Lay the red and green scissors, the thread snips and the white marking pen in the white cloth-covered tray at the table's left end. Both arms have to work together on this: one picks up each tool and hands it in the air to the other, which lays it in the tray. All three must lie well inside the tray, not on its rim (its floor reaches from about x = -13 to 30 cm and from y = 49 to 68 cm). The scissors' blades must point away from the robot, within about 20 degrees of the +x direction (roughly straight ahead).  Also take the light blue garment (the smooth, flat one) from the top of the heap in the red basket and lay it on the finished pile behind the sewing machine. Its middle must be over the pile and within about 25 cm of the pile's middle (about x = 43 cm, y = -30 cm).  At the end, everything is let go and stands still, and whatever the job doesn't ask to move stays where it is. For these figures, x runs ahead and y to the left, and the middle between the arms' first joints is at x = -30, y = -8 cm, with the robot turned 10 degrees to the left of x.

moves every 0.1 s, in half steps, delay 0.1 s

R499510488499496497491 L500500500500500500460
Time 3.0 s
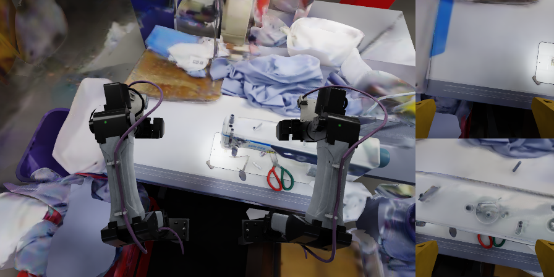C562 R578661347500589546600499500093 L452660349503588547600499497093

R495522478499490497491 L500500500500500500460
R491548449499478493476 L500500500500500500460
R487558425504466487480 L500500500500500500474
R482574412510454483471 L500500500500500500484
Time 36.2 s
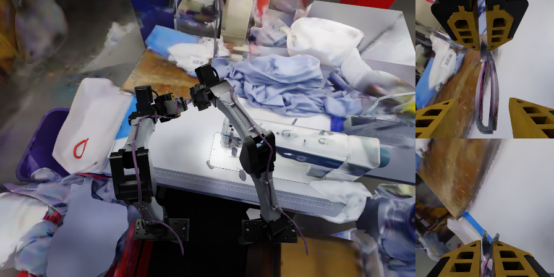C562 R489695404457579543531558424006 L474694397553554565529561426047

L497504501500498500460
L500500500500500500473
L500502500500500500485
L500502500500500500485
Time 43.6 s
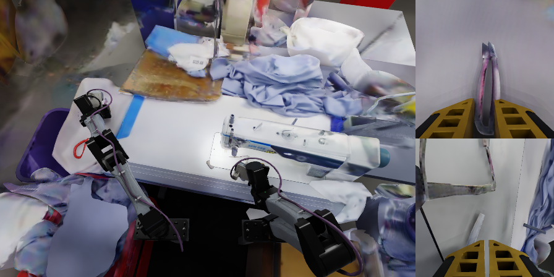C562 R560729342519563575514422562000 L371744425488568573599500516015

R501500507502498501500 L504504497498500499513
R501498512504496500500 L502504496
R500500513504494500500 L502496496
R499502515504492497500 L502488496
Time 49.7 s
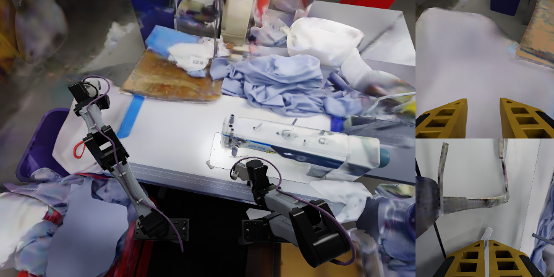C562 R558734342512569571514428568000 L377722423488568572599500517028

R510506452492510498500 L499496502
R511498459498512499500
R510494469503514499500
R514494476504514497500 L499496502
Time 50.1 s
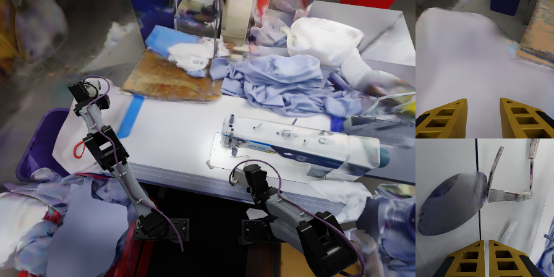C562 R557735335511575565513434574000 L377722423488568572599500517028

R517494484506514496500 L499496502
R519494489507514495500
R517494493509512495500
R518494495508512497500
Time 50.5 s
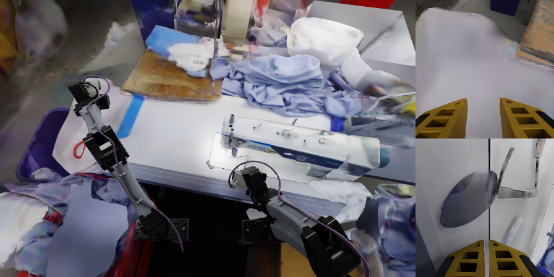C562 R556735333512575565514434574000 L377722423488568572599500517028

R517490497508510497500
R517484497508510497500
R516472499508510497500
R514462502508510497500
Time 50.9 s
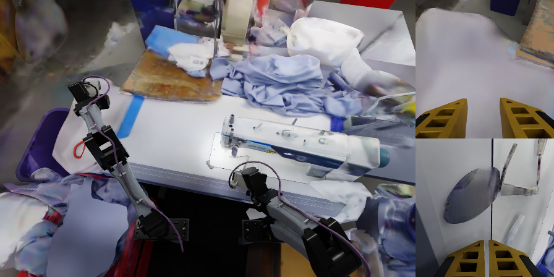C562 R557735332513576564514435575000 L377722423488568572599500517028

R511458505506516512500
R509456509501522525500
R508462506495530542514
R504472500489532555513
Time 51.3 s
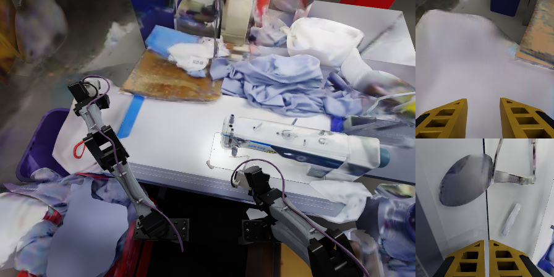C562 R559733331513578561522438575002 L377721423488568572599500517028

R498478490486536566524
R492478485484538575514
R485474480485542582521
R482470478484546588514
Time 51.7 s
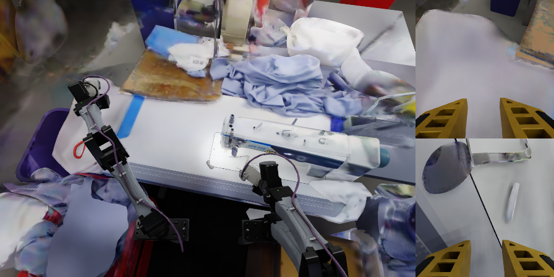C562 R562732328501587550554458573030 L377721423488568572599500517028

R478470481490540577508
R476470486494532564500
R474472494498520546500
R481470502502516532500
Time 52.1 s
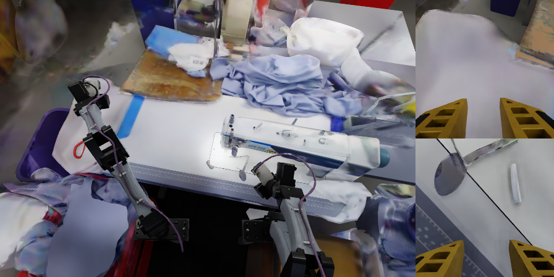C562 R562731323481588544579488560041 L377721423488568572599500517028

R489472510506510520500
R493474514508508511500
R497474516510506507500
R498476517510504503500
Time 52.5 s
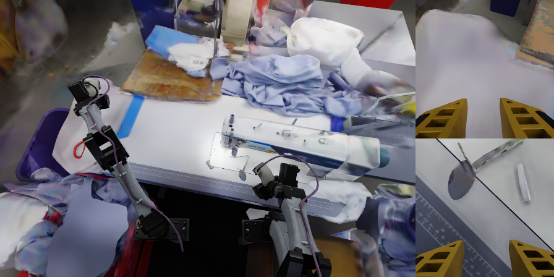C562 R560730322474587542583498556041 L377721423488568572599500517028

R501476516510504503500
R501476516511504501500
R502480514509502500500
R502486510506502501500
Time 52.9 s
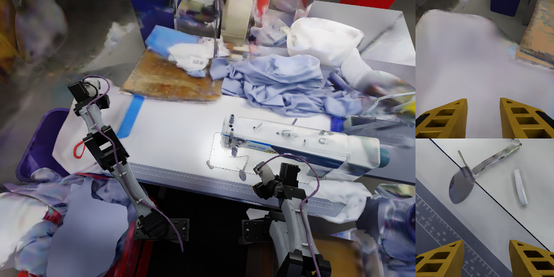C562 R560729323473585545583497556041 L377721423488568572599500517028

R500494504
hold
hold
hold
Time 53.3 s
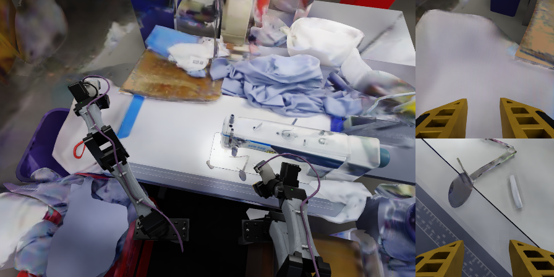C562 R560727324473584546583497555041 L377721423488568572599500517028

R502496510505500503500
R503492517508500506500
R504492529516496512500
R504492542524492516500
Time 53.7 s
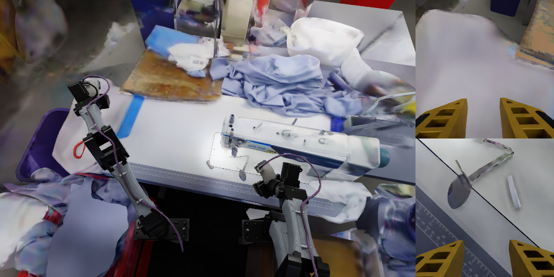C562 R560727325472583548585498553041 L377721423488568572599500517028

R502500543526486515500
R498508537527480513500
R495514529527480509500
R492518521527480509500
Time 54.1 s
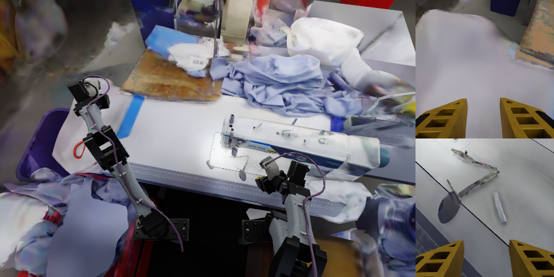C562 R562726330465576555585501553041 L377721423488568572599500517028

R490518515523482507500
R493516514523484507500
R495514511522486506500
R496516509517488506500
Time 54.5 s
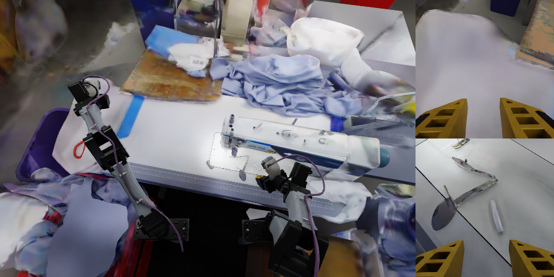C562 R563728333458569560582500557041 L377721423488568572599500517028

R495516506515488505500
R494516504515488505500
R494516499513490504500
R492516498513490506500
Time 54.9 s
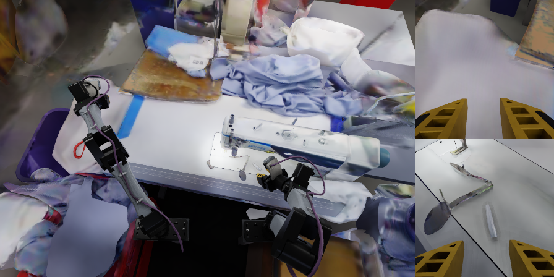C562 R564728335455563563581500558041 L377721423488568572599500517028

R490514497511492505496
R491516496511492505500
R490516493509492504500
R490516493508494506500
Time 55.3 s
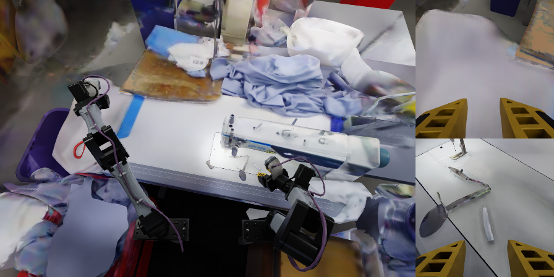C562 R564729336453559565581500559037 L377721423488568572599500517028

R490516493508494506500
R489514490507494503500
R489514490507494503500
R489514490507494503500
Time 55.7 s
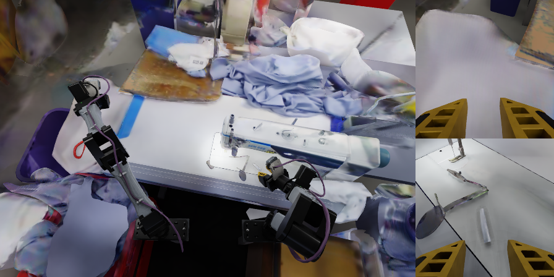C562 R565729337451556567581500559037 L377721423488568572599500517028

R489518490505494504500
R490518489505494504500
R490516489506494505500
R490514489506494505500
